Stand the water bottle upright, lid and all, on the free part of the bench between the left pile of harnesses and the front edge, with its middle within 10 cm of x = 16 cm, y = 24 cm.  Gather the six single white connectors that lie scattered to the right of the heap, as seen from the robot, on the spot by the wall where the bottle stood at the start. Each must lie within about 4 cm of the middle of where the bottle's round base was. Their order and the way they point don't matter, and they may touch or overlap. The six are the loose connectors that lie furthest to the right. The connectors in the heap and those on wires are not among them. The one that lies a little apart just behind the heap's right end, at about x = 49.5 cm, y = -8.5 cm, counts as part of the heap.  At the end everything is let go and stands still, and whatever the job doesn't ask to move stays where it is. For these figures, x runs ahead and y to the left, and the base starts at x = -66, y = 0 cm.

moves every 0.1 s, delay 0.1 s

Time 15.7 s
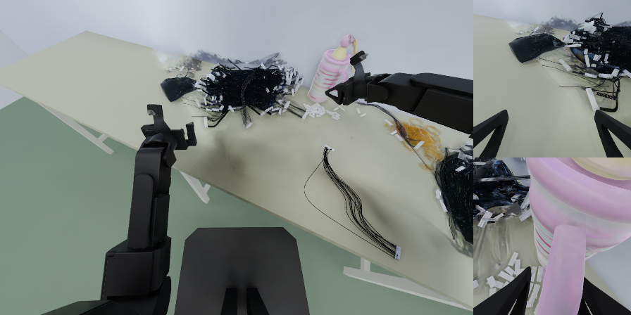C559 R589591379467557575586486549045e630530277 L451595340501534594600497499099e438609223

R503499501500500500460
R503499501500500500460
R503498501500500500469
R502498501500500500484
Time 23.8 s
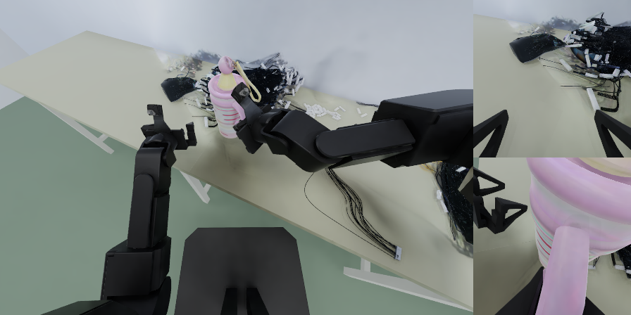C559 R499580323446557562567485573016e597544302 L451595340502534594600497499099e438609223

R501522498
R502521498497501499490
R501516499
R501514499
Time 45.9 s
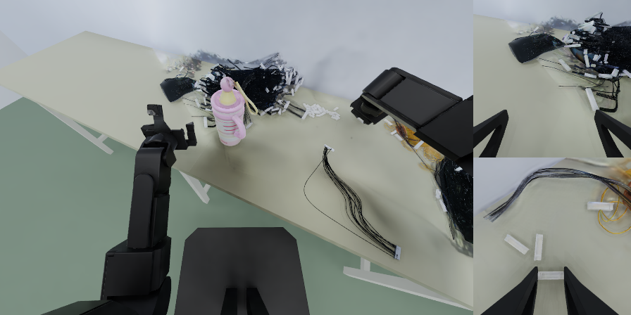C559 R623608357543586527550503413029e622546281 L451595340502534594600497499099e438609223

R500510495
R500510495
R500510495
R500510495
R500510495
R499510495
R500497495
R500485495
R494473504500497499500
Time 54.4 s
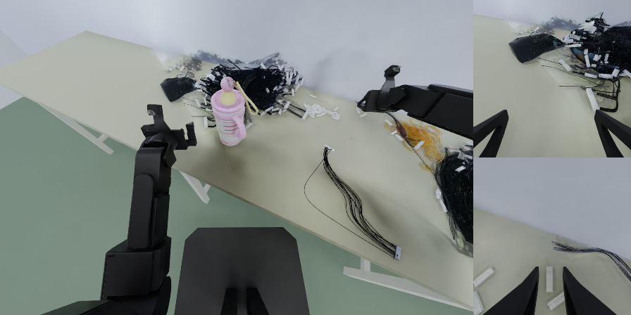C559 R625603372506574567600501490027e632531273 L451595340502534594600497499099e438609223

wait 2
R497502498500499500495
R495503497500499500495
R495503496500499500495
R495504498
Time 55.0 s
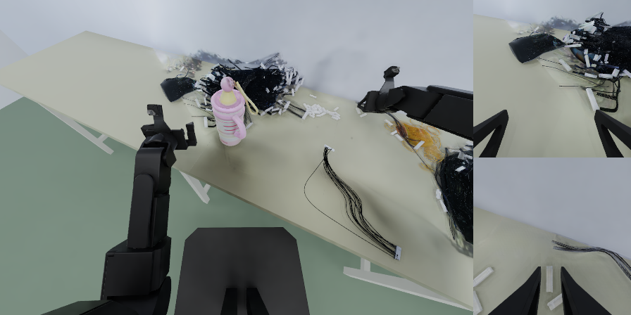C559 R625604372506574567600500491022e632531273 L451595340502534594600497499099e438609223

R497505499
R498505499
R498507499
R500507500
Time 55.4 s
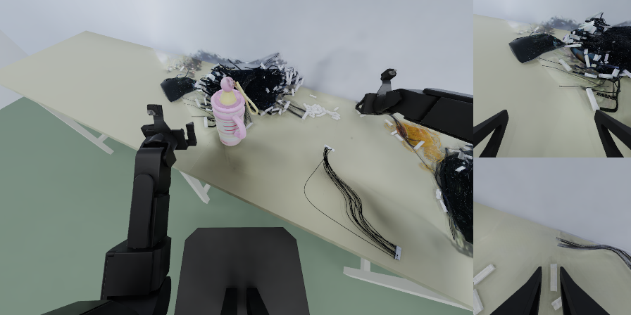C559 R623606372505573568600501491020e632532273 L451595340502534594600497499099e438609223

R501506499
R500503499
hold
R500501500500500500495
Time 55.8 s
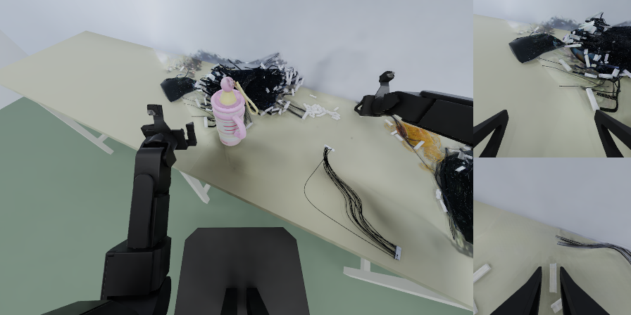C559 R624607371506574568600500491020e632533273 L451595340502534594600497499099e438609223

R500500500500500500495
R499500500500500500495
R499500500500500500495
R499500500500500500495
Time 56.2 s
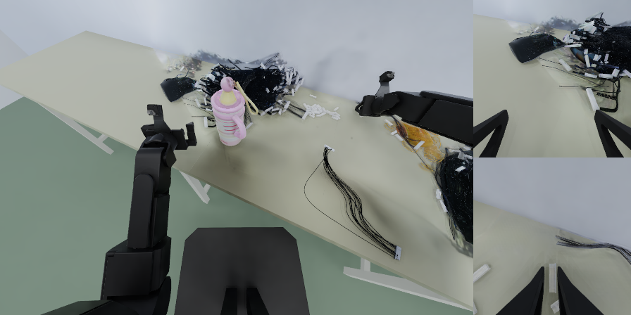C559 R624608371506574568600500491013e632533273 L451595340502534594600497499099e438609223

R499500500500500500495
R498500500500500500495
R499500500500500500495
R499500500500500500495
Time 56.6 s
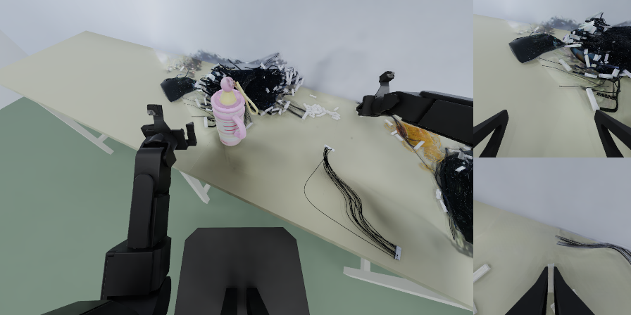C559 R624608371506574568600500491006e632533273 L451595340502534594600497499099e438609223

R499500500500500500495
R499500500500500500495
R499500500500500500507
hold
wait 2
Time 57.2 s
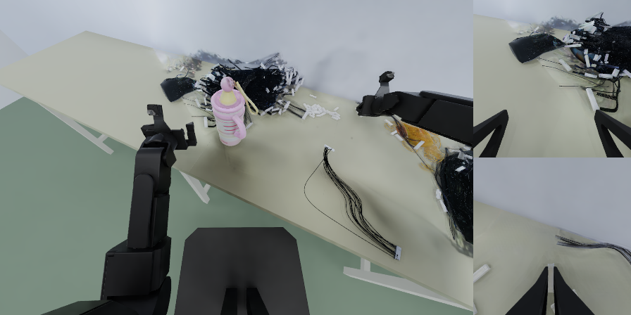C559 R624608372506574568600500491006e631533273 L451595340502534594600497499099e438609223

R499488500
R500477500
R490472507501503500500
R486468515503509499500
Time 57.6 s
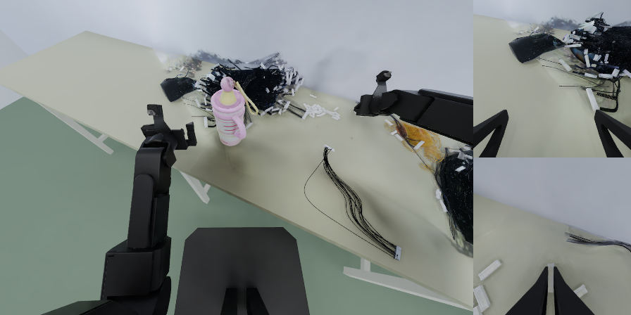C559 R621606371506576565600500490006e631532274 L451595340502534594600497499099e438609223

R485476514503505501500
R469486518502504502500
R470491519501510501500
R462489524503508502500
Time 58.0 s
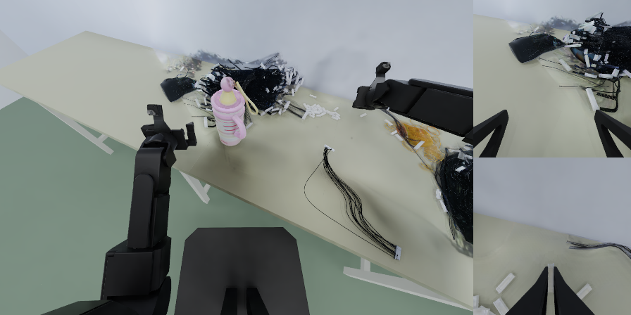C559 R617602374517575564597497477006e628532278 L451595340502534594600497499099e438609223

R460488525503508502500
R466488523502510501500
R468489523502510501500
R471489523502511502500
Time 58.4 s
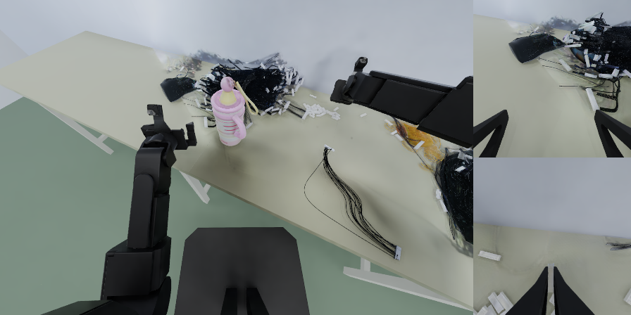C559 R601602381525575561594498465006e618536290 L451595340502534594600497499099e438609223

R477490521502511501500
R482490520502510501500
R492491514502506501500
R499496510502505501500
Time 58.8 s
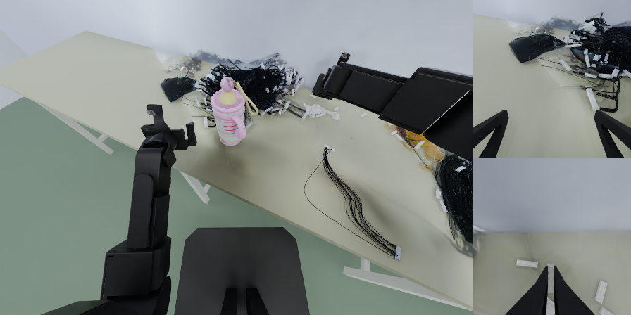C559 R589601387531575559589499454006e606539299 L451595340501534594600497499099e438609223

R504501508502505500500
R500505507501504500500
R498504504
R502506501
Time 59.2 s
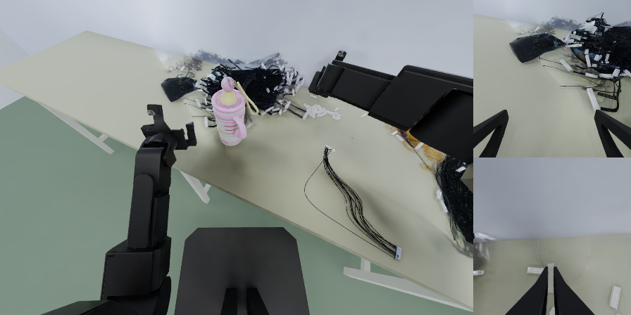C559 R588602390533573559587500451006e602540301 L451595340502534594600497499099e438609223

R507506501
R507507501
R504507501
R503506501
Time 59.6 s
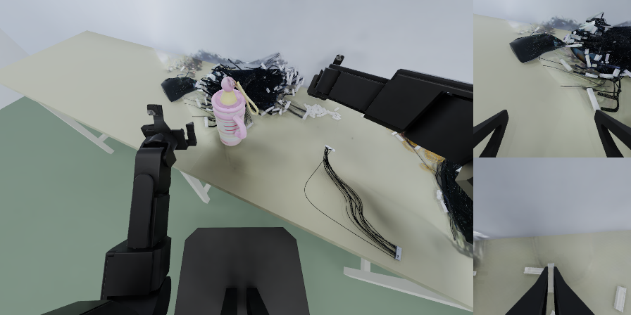C559 R588604390534574558587499450006e601542301 L451595340502534594600497499099e438609223

R504505501
R505503501
R504501501
R503499501
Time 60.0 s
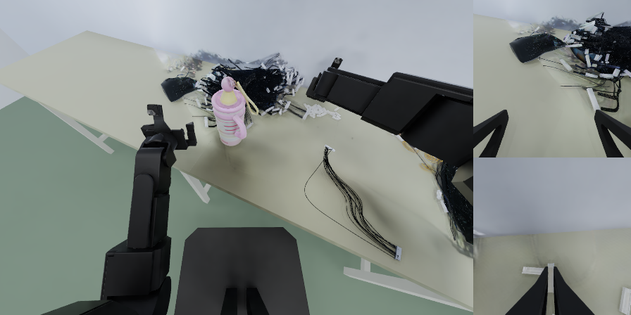C559 R588607390534574558587499450006e600543301 L451595340502534594600497499099e438609223

R503498501
R503499501
R503499501
R502499501
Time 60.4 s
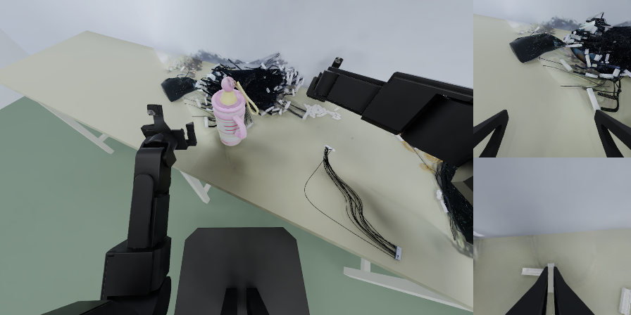C559 R589606390534574558586500449006e600543301 L451595340502534594600497499099e438609223

hold
hold
R500499501500501501514
R500499501500501501509
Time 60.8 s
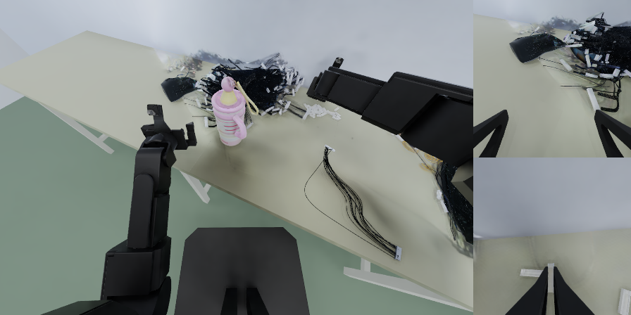C559 R589606390535574558586500449008e600543301 L451595340502534594600497499099e438609223

hold
hold
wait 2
R502488499
R504478497
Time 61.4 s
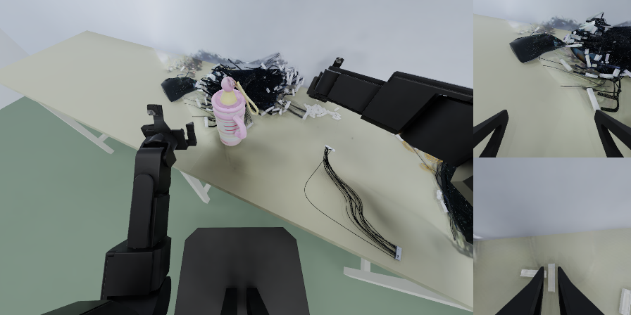C559 R589607390534574557586500448015e601543301 L451595340502534594600497499099e438609223

R514474492501503499512
R531474485502508499512
R531486484501507499507
R530491483501507500500
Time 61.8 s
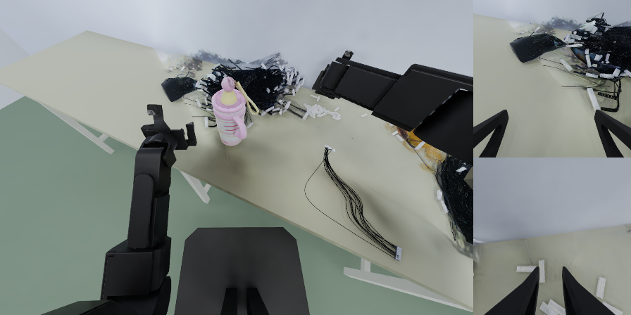C559 R593599386538574555582500443026e605540299 L451595340502534594600497499099e438609223

R529493480500509500500
R532495477500509500500
R536498475500510500500
R535499474499511500500
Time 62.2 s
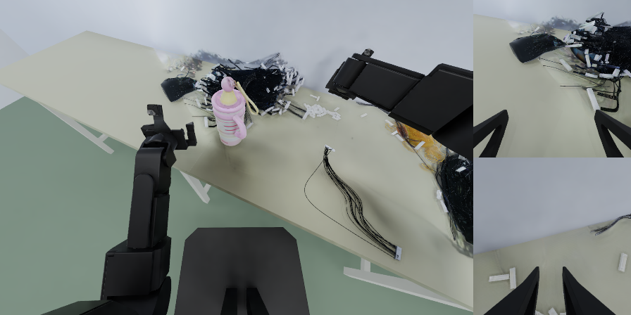C559 R604596379545574551575501433026e611539295 L451595340502534594600497499099e438609223

R533498476499510500500
R532496477500509500500
R535496475500510500500
R533497476500510500500
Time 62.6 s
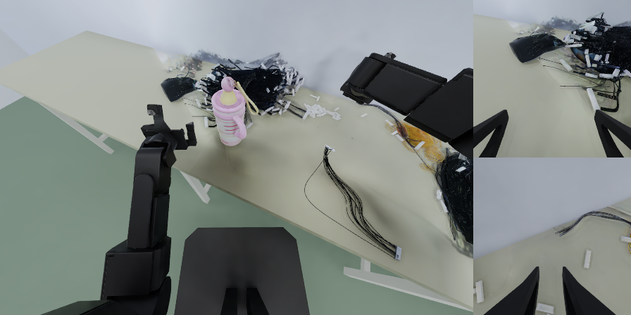C559 R615594371551574544564501423026e617540290 L451595340502534594600497499099e438609223

R522499484500506500500
R514507488500503500500
R514512488500503500500
R516515486498504500500
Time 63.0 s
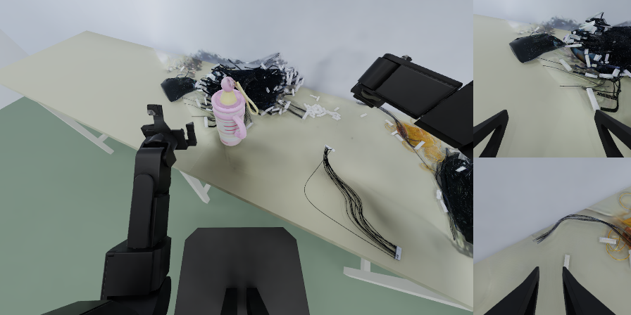C559 R621595367554574540558502419026e620541286 L451595340502534594600497499099e438609223

R515509489499504499500
R512506494
R510509494
R508511494
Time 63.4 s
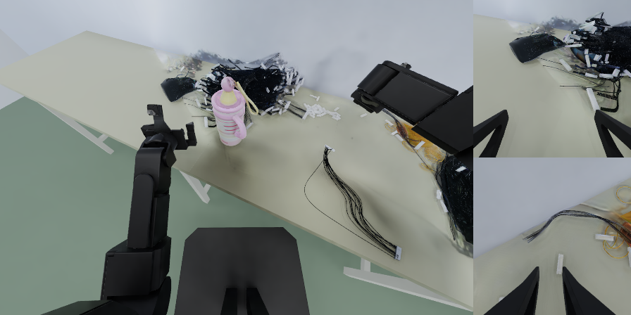C559 R624598365555574539556501417026e620544284 L451595340502534594600497499099e438609223

R506510496
R506509497
R504510497
R501510497
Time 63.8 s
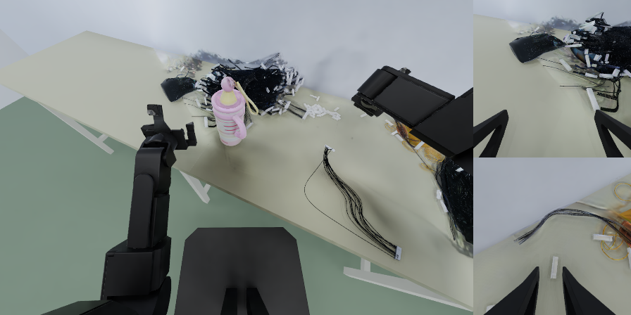C559 R626601364556573538555501416026e620546283 L451595340502534594600497499099e438609223

R500507498
R500504499
R501502499
R501502499
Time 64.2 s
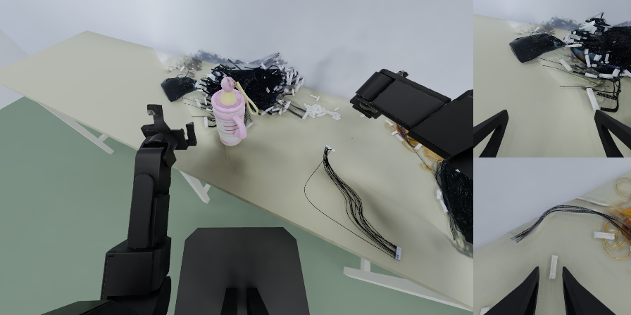C559 R626603363556574537555501416026e620547283 L451595340502534594600497499099e438609223

R501502499
R500502499
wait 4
R504501502496496505500
R509502503492493510500
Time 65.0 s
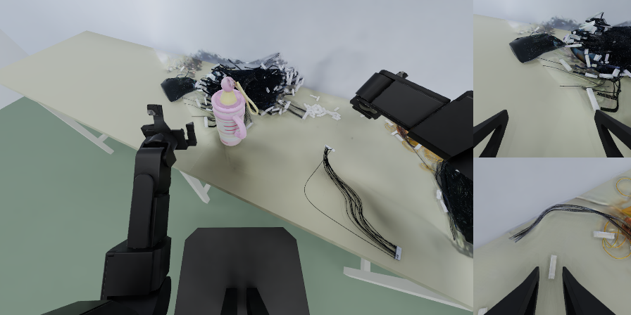C559 R624605363553576537557501417026e620546283 L451595340502534594600497499099e438609223

R522494502492494508500
R533488502494496507500
R526493498496499503500
R518498497
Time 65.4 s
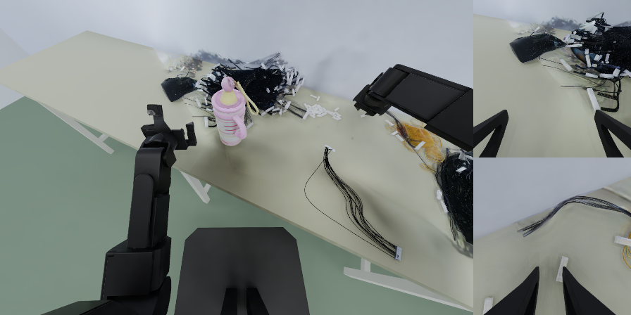C559 R626606366537586534566502425026e623539284 L451595340502534594600497499099e438609223

R508502498
R506504498
R506505498
R504508497
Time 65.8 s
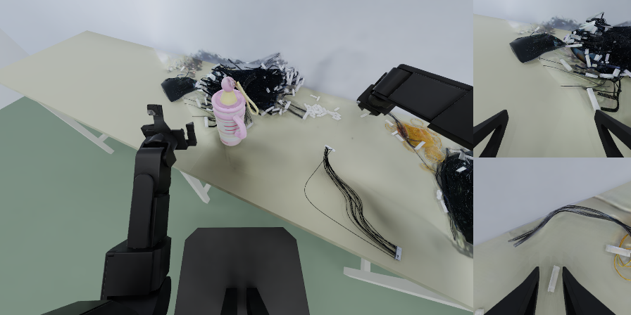C559 R629606366539586534565501424026e623538283 L451595340502534594600497499099e438609223

R502510496
R500506498
R498503500
R498501500499500501495
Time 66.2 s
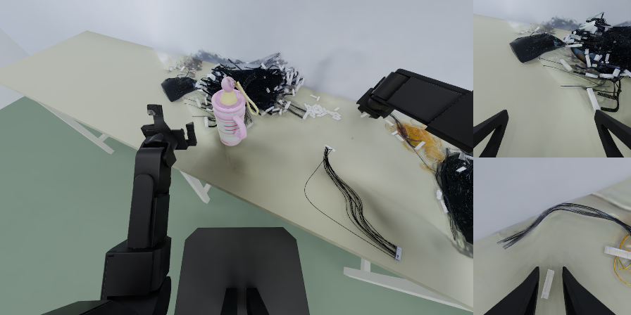C559 R631608365539586533565500424026e623539283 L451595340502534594600497499099e438609223

R498501500499500501495
R499501500500500501495
R499500500500500501495
R499501499499500501495
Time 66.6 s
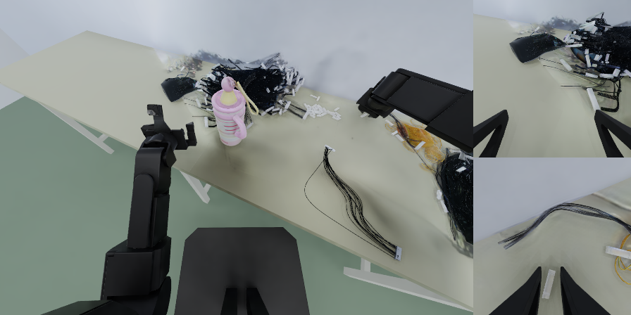C559 R630608365539586533565500424020e623539283 L451595340502534594600497499099e438609223

R499500500500500501495
R499500501500500501495
R499500500500500500495
R499500500500500500495
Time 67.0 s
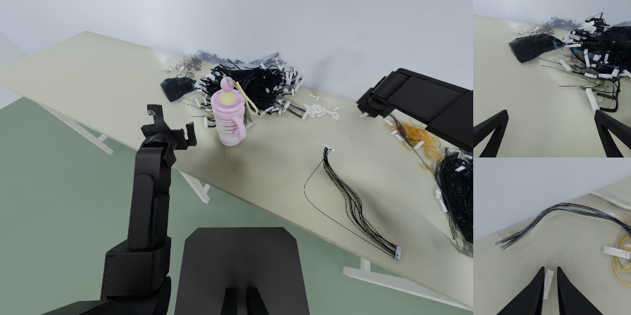C559 R630608365539586533565500424013e623539283 L451595340502534594600497499099e438609223

R498500500500500501495
R499500500500500500495
R499500500500499500495
R499500500500499500495
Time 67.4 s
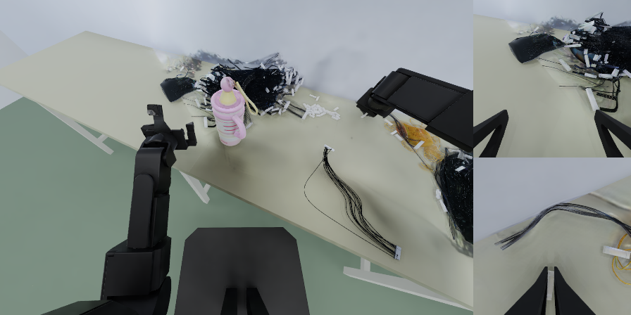C559 R630608365538586533564501424007e623539283 L451595340502534594600497499099e438609223

R500500500500500500495
R500500500500500500495
R500500500500500500507
hold
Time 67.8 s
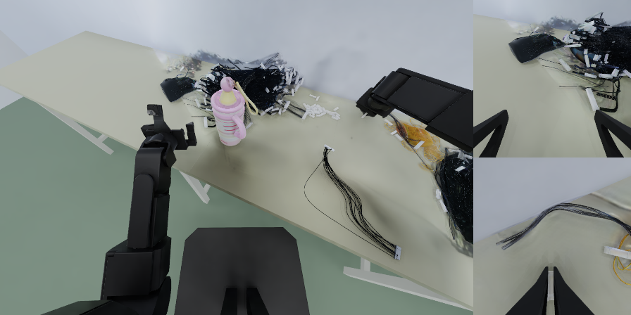C559 R630608365538586533565501424006e623539283 L451595340502534594600497499099e438609223

hold
hold
R500488500
R500477500
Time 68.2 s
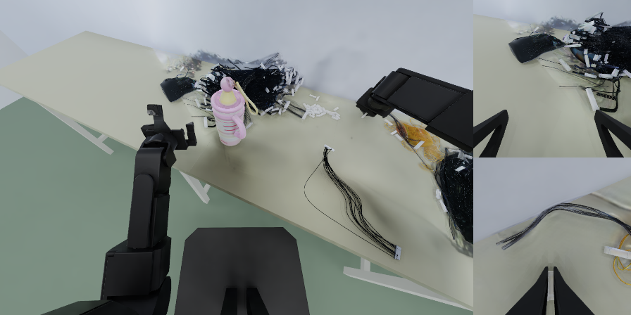C559 R630608365538587533565501424006e623539284 L451595340502534594600497499099e438609223

R491473508502497498500
R485470516504496496500
R490481511503497497500
R480490515503495497500
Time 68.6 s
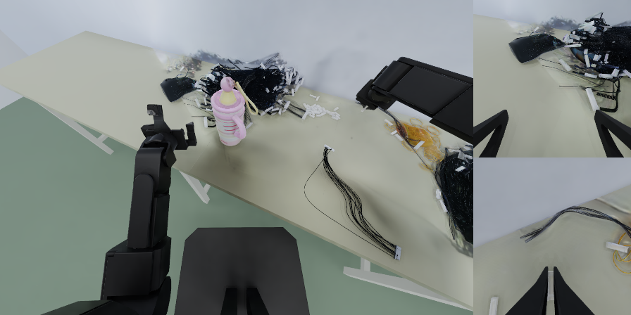C559 R625601368537586535567501426006e622536285 L451595340502534594600497499099e438609223

R473496519504494496500
R467496522504493497500
R468495522504494497500
R474493522504495496500
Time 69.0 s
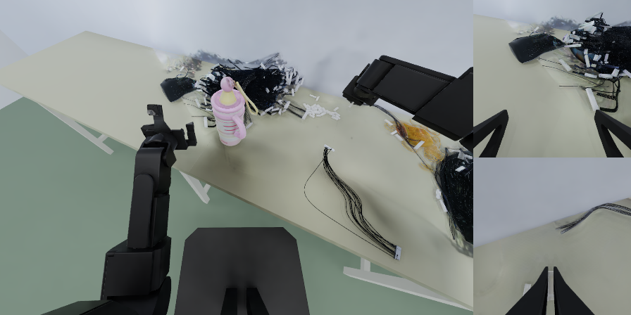C559 R614601374537583541573502431006e617537290 L451595340502534594600497499099e438609223

R475493521504495496500
R476494521504495495500
R474495521504495496500
R475495521504495496500
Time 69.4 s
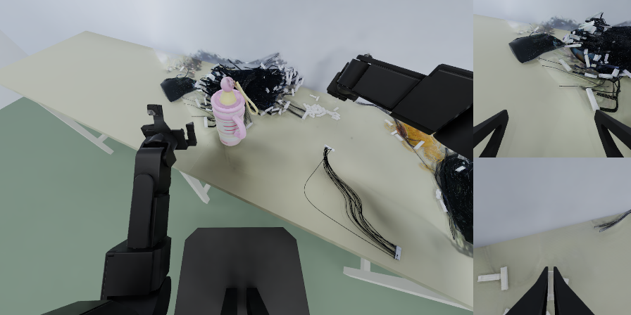C559 R602601382537580548578502437006e610539296 L451595340502534594600497499099e438609223

R476494521504495496500
R480494519504496496500
R484494517503497496500
R493494511502499497500
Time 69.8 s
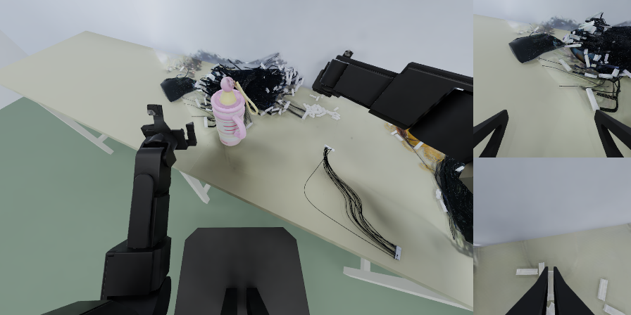C559 R590601389535577554583501444006e602540301 L451595340502534594600497499099e438609223

R499499508502500498500
R502503507502500498500
R501507505501500498500
R500505503
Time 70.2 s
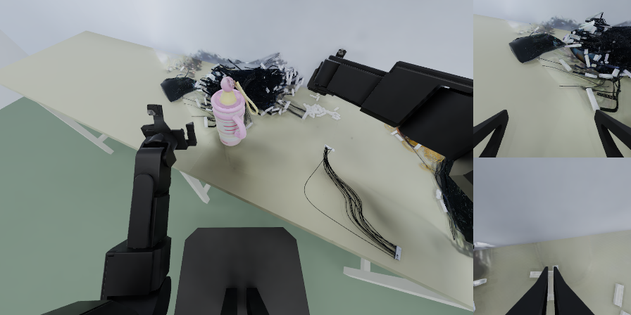C559 R588601392535575556584501445006e599541303 L451595340502534594600497499099e438609223

R503508500
R505508500
R506510499
R503509500
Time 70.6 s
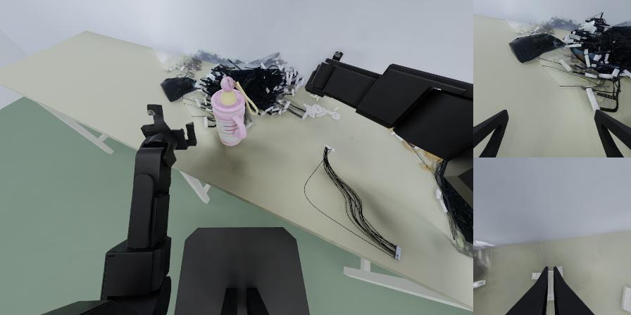C559 R587603392536575556584501446006e597542303 L451595340502534594600497499099e438609223

R503509500
R504506500
R504504499
R505501499
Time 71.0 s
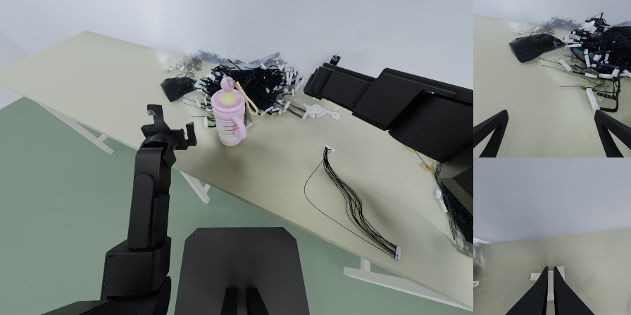C559 R587606392536575556584500446006e596544303 L451595340502534594600497499099e438609223

R504500500
R504500500
R504500500
R503501500
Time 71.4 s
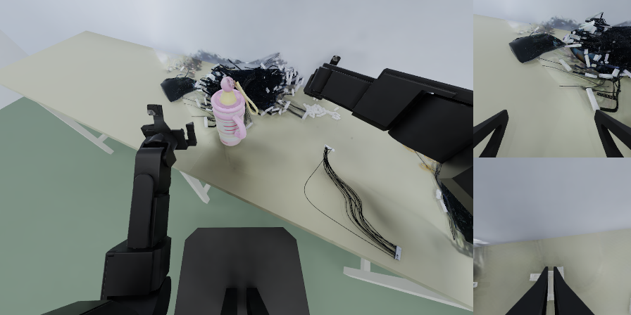C559 R587606392536574556584500446006e596544303 L451595340502534594600497499099e438609223

R503501500
hold
hold
hold
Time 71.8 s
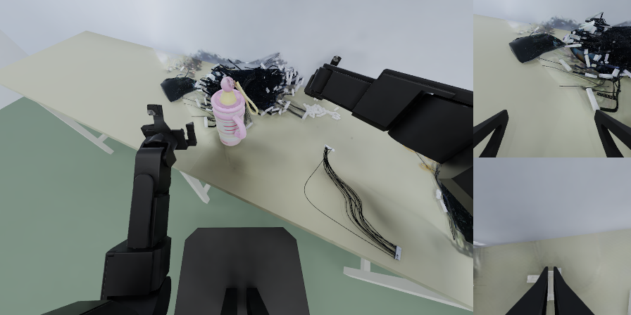C559 R588606392536574556584500445006e596544303 L451595340502534594600497499099e438609223

R500500500500500500514
R500500500501500500509
hold
hold
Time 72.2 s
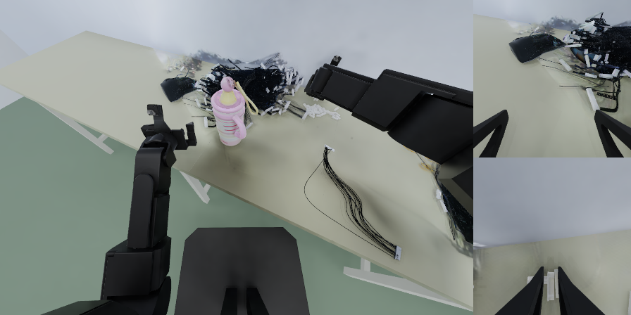C559 R588606392537574557584500445016e596544303 L451595340502534594600497499099e438609223

hold
hold
R503488499
R505476497
R517474492501504499529
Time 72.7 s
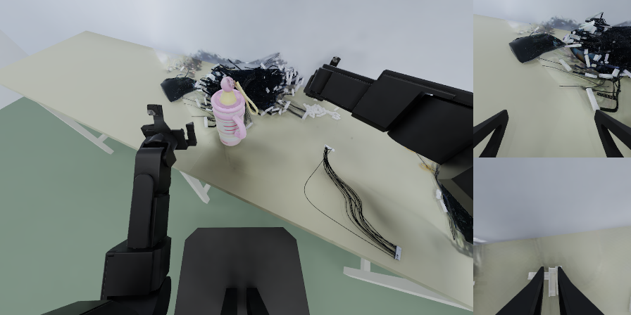C559 R587606391535575555584501446015e597544303 L451595340502534594600497499099e438609223

R533473488502509498529
R530484488501508499517
R528490487501508500500
R528492484501510501500
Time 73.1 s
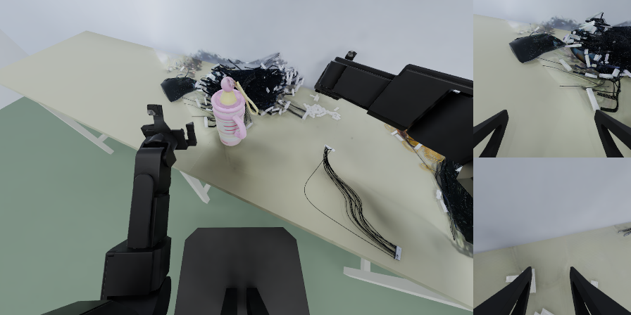C559 R596600386543574552578499437043e603541300 L451595340502534594600497499099e438609223

R532493481501511501500
R536498478500512501500
R535500477500512501500
R533497479500511501500
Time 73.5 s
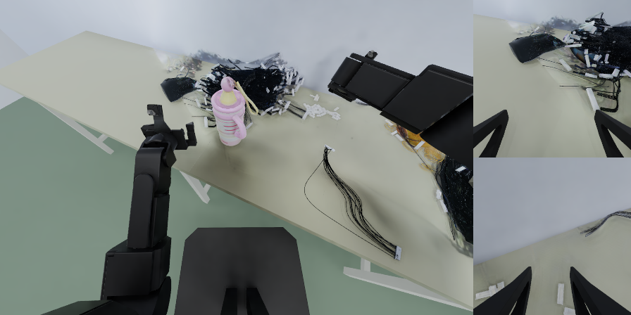C559 R608597380550573545567500426043e609541296 L451595340502534594600497499099e438609223

R533497479500511501500
R534496479500511500500
R534498478500511501500
R534497478500512501500
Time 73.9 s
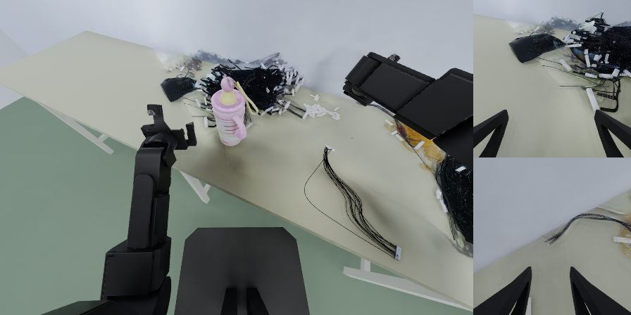C559 R620596372557574537555500416043e614542291 L451595340502534594600497499099e438609223

R535497477500512501500
R534497479500512500500
R536497477500512500500
R536497477500512501500
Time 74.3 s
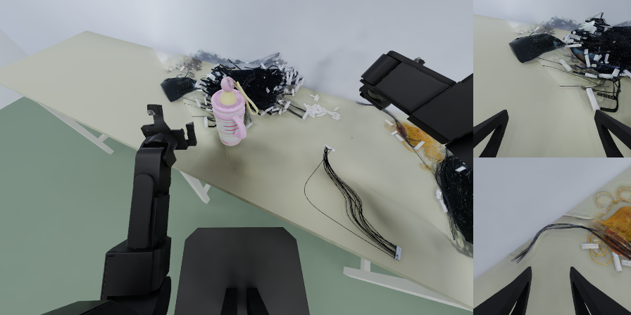C559 R632595364561574529541501409043e618543287 L451595340502534594600497499099e438609223

R537498477499512501500
R526499484499509500500
R518506488499507500500
R515512489500505500500
